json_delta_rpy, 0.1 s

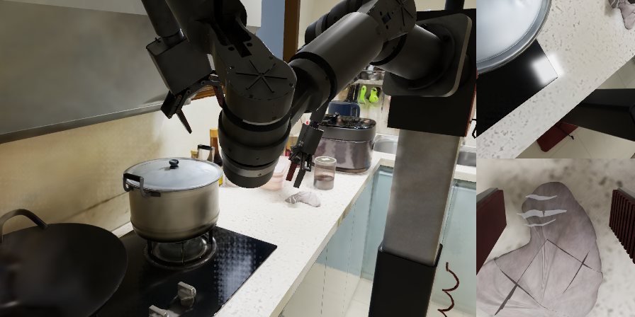R 359 -39 43, 19 26 -95, 78 -62 -1, 60. L 330 470 370, 19 -59 -78, -44 -77 47, 86. Camera -176 1043 529, 56 -77 -31, -81 -59 0

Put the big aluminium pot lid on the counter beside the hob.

{"right": {"grip": 0.73}, "left": {"position": {"x": 14.8, "y": -1.2, "z": -10.1}, "rotation": {"roll": -0.5, "pitch": -4.4, "yaw": -1.4}}}
